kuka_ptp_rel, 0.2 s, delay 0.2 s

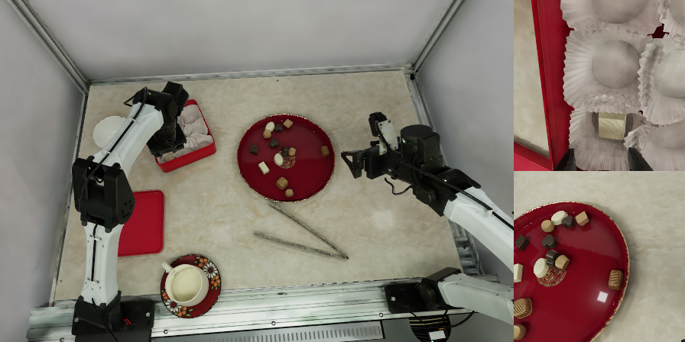R joints 19 74 50 -15 -10 7, 351 -248 183, 66 40 -63, 36 -91 -20, 90. L joints -20 139 124 -79 -12 -44, 442 280 61, 1 21 -98, 42 -89 -19, 36. Camera -10 37 927, 40 -2 -92, -6 -100 0

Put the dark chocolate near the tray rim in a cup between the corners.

L: PTP_REL {A1 -2.51, A2 -0.80, A3 0.30, A4 2.61, A5 -0.71, A6 0.06}
L: GRIP(43.1)
